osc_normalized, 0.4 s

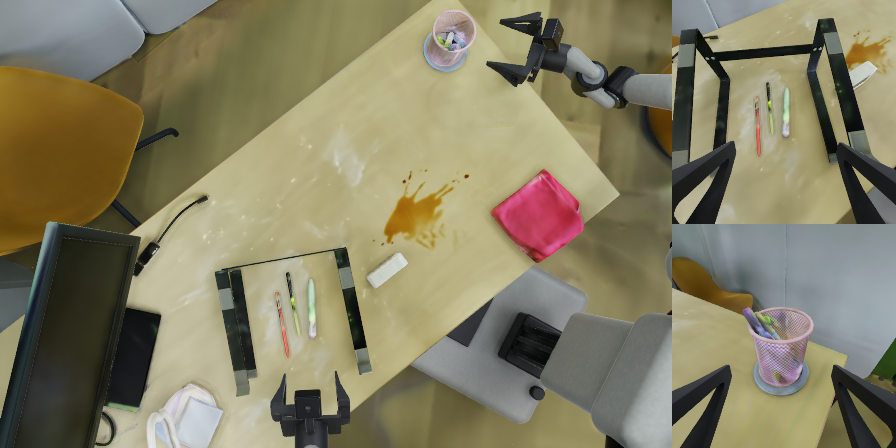R 424 -482 106, 97 18 -18, 18 -98 1, 89. L 438 275 177, 41 -65 -64, -85 -53 -1, 89. Camera 502 70 1200, 3 -6 -100, -88 -48 0

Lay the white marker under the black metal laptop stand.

done
